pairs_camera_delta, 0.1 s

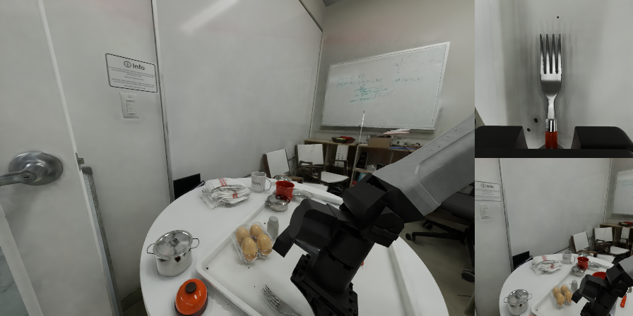R 167 317 284, -32 92 21, 58 2 81, 12. Camera 400, 2 -97 -25

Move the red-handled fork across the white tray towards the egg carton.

position x=-10 y=-1 z=+3 rotation rx=+0.9 ry=-0.4 rz=+1.4 grip=-12
